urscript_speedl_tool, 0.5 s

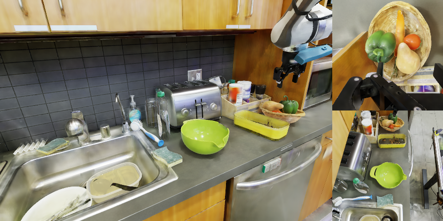R 561 193 797, 17 95 26, -96 22 -18, 75. Camera 403, -2 34 94, 100 6 0

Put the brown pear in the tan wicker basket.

speedl(in_tool([0.000, 0.001, 0.001, 0.00, 0.00, 0.00]), a=5)
rq_move(36)
